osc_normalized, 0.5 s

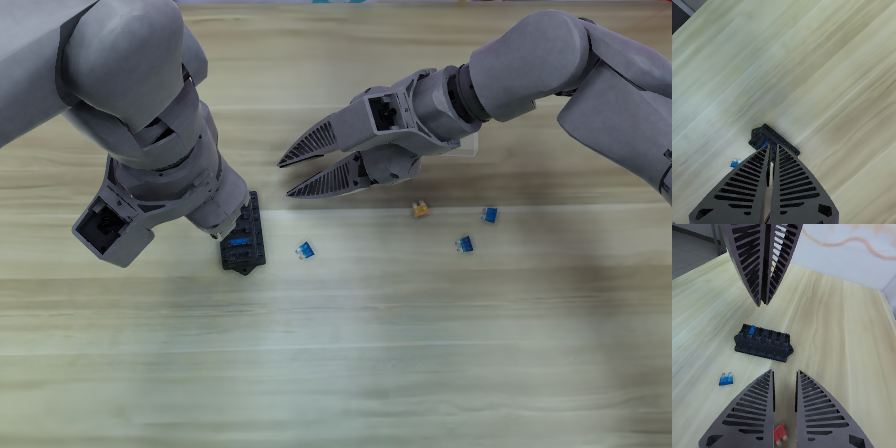R 297 -136 46, 5 71 -71, 98 10 17, 29. L 241 -36 94, -1 0 -100, 79 61 -1, 6. Base. Camera 35 -121 786, 25 -7 -96, -19 -98 2

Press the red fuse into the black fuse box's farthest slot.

[0.075, -0.223, -0.044, -0.724, -0.173, 0.446, 0.50, 0.023, 0.064, 0.066, 0.006, 0.021, 0.487, 0.91, 0.000, 0.000, 0.000]
